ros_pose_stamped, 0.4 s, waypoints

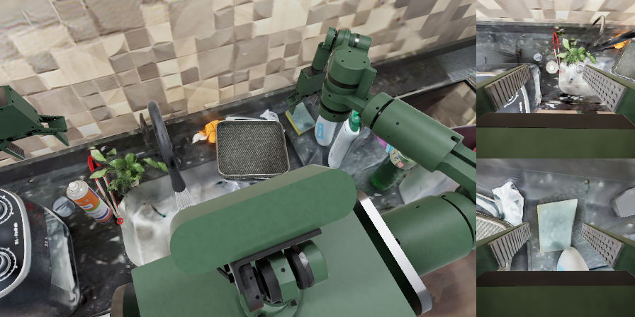R 636 -439 87, 9 1 -100, 7 -100 -1, 84. L 527 320 415, 21 0 -98, 0 -100 0, 85. Base. Camera 17 53 1031, 46 -18 -87, -36 -93 0
right_pose: {position: {x: 0.6362, y: -0.4393, z: 0.0874}, orientation: {x: -0.998, y: -0.035, z: -0.045, w: 0.005}}
right_gripper: {position: 0.0837}
left_pose: {position: {x: 0.5266, y: 0.3197, z: 0.4152}, orientation: {x: 0.995, y: 0.002, z: 0.104, w: 0.001}}
left_gripper: {position: 0.0852}
base: {forward: 0.0000, left: 0.0000, turn_left: 0.000}

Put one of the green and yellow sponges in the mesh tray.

right_pose: {position: {x: 0.6346, y: -0.4404, z: 0.0307}, orientation: {x: -0.999, y: -0.034, z: -0.037, w: 0.002}}
right_gripper: {position: 0.0850}
left_pose: {position: {x: 0.5266, y: 0.3197, z: 0.4152}, orientation: {x: 0.995, y: 0.003, z: 0.105, w: 0.001}}
